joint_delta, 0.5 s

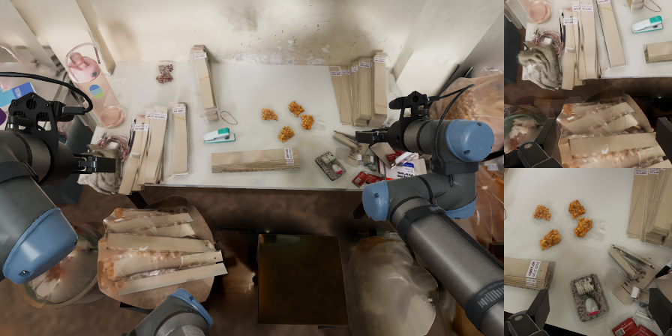R joints -78 -89 -121 -19 96 0, 588 -286 274, 61 24 -76, 27 -96 -9, 87. L joints -45 -53 -111 -84 71 41, 371 371 431, 48 2 -88, 0 -100 -3, 88. Camera 74 39 958, 49 1 -87, 3 -100 1

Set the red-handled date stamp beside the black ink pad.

R473313443808579414500
